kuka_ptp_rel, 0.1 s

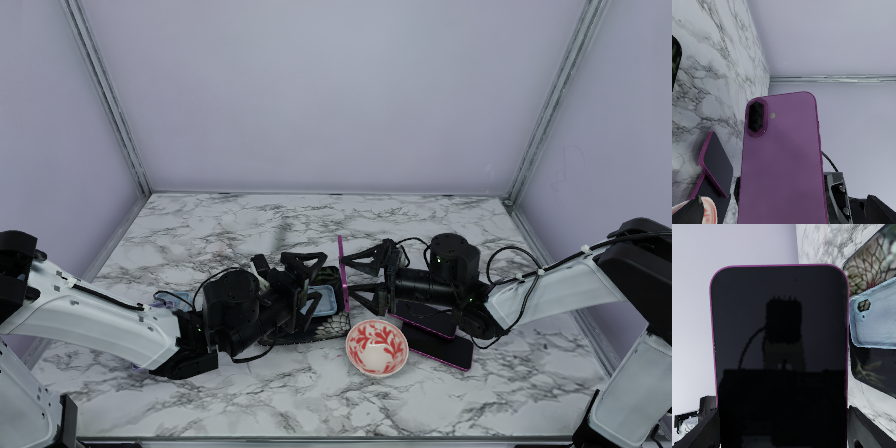R joints 44 97 36 51 -28 89, 263 -34 164, 30 94 -14, -10 -11 -99, 72. L joints -64 94 35 49 -22 -93, 249 25 173, 74 -66 -13, 8 -11 99, 94. Camera -175 0 652, 77 -1 -64, 0 -100 2

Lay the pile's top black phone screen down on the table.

R: PTP_REL {A1 0.07, A2 0.05, A3 -0.02, A4 -0.04, A5 -0.01, A6 -0.09}
R: GRIP(54.7)
L: PTP_REL {A1 0.05, A2 -0.14, A3 0.03, A4 -0.21, A5 0.16, A6 0.04}
L: GRIP(94.4)
